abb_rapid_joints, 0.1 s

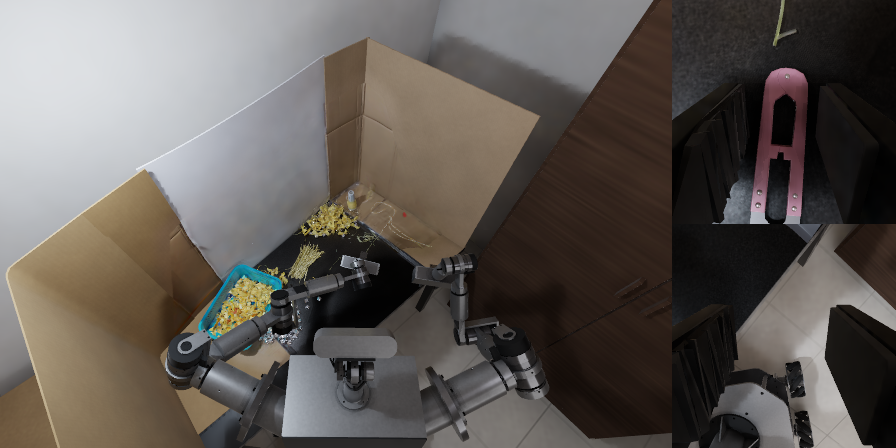R joints 142 -88 -74 -110 -1 135 18, 381 -299 111, 24 -5 -97, -17 -99 0, 44. L joints 4 115 -26 -24 -36 63 -60, 509 -63 5, 43 -11 -90, -26 -97 -1, 34. Camera -163 24 1342, 55 2 -83, 1 -100 -1
T_ROB_R: MoveAbsJ [142.1,-87.6,-74.0,-110.3,-1.0,134.8,18.3], vmax, fine, tool0;
T_ROB_R: g_MoveTo 44.2;
T_ROB_L: MoveAbsJ [3.9,114.7,-25.8,-23.9,-36.1,62.9,-60.5], vmax, fine, tool0;
T_ROB_L: g_MoveTo 33.6;

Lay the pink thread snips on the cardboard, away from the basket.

T_ROB_R: g_MoveTo 43.9;
T_ROB_L: MoveAbsJ [3.9,114.7,-25.8,-23.9,-36.2,62.9,-60.5], vmax, fine, tool0;
T_ROB_L: g_MoveTo 33.7;
